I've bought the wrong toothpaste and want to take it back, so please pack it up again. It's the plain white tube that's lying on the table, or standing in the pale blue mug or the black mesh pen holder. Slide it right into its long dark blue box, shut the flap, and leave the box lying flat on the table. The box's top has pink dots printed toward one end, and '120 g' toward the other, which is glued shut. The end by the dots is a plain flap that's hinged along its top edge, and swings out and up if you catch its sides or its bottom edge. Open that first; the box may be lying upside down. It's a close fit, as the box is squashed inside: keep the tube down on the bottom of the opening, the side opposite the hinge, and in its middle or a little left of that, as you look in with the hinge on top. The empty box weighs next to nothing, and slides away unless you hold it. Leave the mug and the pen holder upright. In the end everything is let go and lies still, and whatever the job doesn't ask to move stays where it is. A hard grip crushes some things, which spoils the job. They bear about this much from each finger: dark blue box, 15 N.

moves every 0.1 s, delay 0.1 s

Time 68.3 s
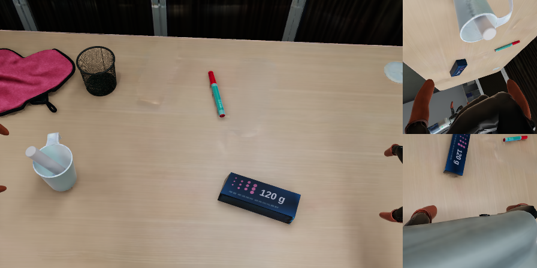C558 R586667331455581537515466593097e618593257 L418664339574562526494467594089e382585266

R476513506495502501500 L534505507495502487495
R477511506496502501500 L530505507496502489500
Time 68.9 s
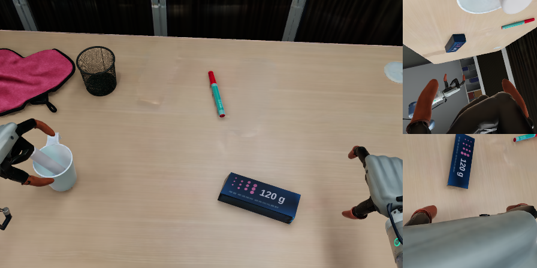C558 R572674334456585530519476595097e614603263 L437666343588543519490478597079e384591272

R476513506495503501494 L533506507496502488495
R476510506496502501500 L531506506496502489500
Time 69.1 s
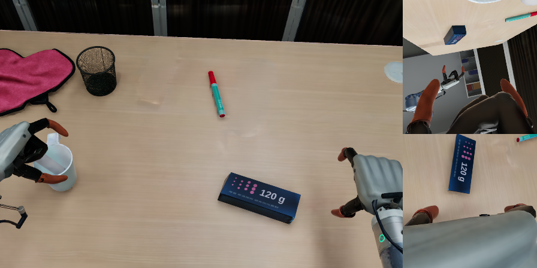C558 R567678336457586528521480596090e610608266 L445668344593534516489482598073e386594275

R477510505496502501500 L530505506496501489496
R476512506495503501500 L533506507496501488495
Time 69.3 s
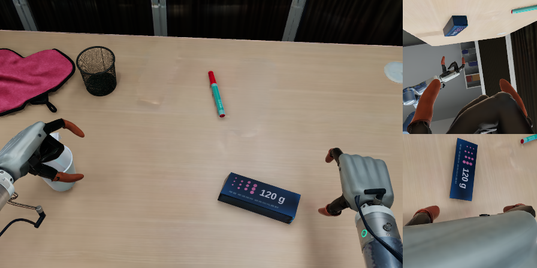C558 R563679336457586526522482596090e608611268 L449668345595529515489485598072e387596276

R477511506496502501500 L531505506497502489500
R478511506496502501500 L530505506496502489496
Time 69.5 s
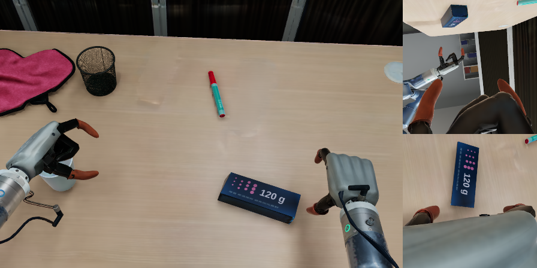C558 R558682337457587524524485596090e605615271 L456669347597521514489489599069e389600278

R477513506495503501500 L533506507496502488495
R477512505496502501500 L531505506496502490500
